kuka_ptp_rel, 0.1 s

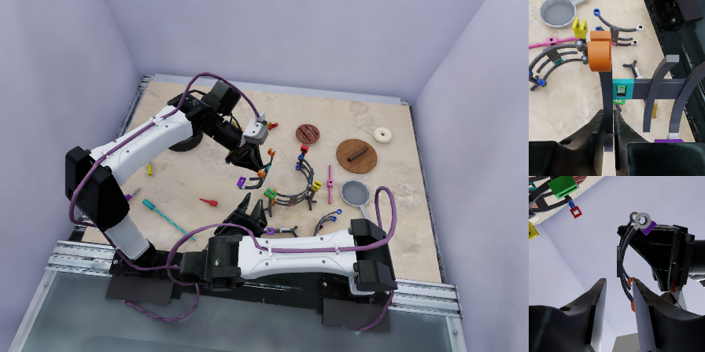R joints 96 104 89 -83 61 -48, 134 6 252, 88 2 -48, 25 84 48, 27. L joints -33 98 88 -55 58 57, 249 -1 228, -26 -84 -48, -96 26 6, 9. Camera -118 -37 864, 47 3 -88, 10 -99 2

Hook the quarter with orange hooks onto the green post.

R: PTP_REL {A1 -1.20, A2 -0.68, A3 -1.18, A4 1.84, A5 -0.04, A6 -2.27}
R: GRIP(27.7)
L: GRIP(0.0)
